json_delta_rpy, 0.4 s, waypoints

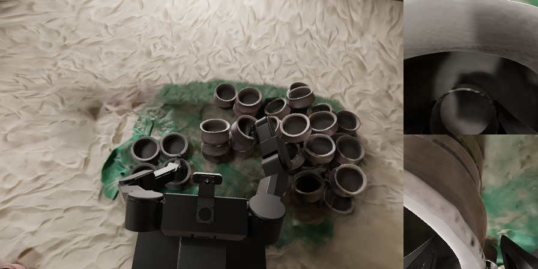R 555 -276 247, 1 30 -95, -95 -30 -10, 62. L 400 172 51, 26 -4 -96, -18 -98 -1, 55. Camera -182 18 1498, 52 1 -86, 5 -100 2

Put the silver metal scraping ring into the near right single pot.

{"right": {"position": {"x": -0.7, "y": 0.7, "z": -1.2}, "rotation": {"roll": 0.0, "pitch": 0.4, "yaw": -0.4}, "grip": 0.60}, "left": {"position": {"x": 0.1, "y": 0.2, "z": 0.0}, "grip": 0.46}}
